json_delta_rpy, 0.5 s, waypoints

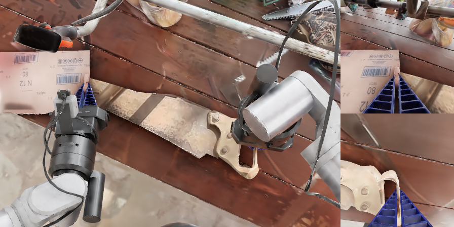R 374 -92 25, 0 1 -100, 13 -99 -1, 8. L 389 306 22, 91 25 -33, 30 -95 10, 9. Camera 134 25 1115, 23 7 -97, 31 -95 0

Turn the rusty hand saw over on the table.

{"right": {"position": {"x": 0.1, "y": 0.0, "z": 0.1}, "grip": 0.00}, "left": {"position": {"x": 5.2, "y": 107.0, "z": -8.1}, "rotation": {"roll": 0.6, "pitch": 0.6, "yaw": 16.0}, "grip": 0.00}}
